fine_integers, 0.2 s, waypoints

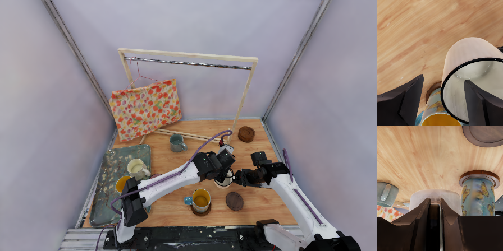R 221 -213 138, 21 24 -95, -98 11 -19, 15. L 245 -113 183, 49 -31 -81, -57 -82 -3, 56. Camera -55 1 873, 66 1 -75, -1 -100 -3
22064,-21322,13768,-19041,20691,510,1522,24538,-11287,18348,27139,-8691,8903,5594

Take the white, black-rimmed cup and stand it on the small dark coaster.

22149,-21342,13945,-18968,20612,433,0,24248,-10873,21426,26989,-8649,9101,5603
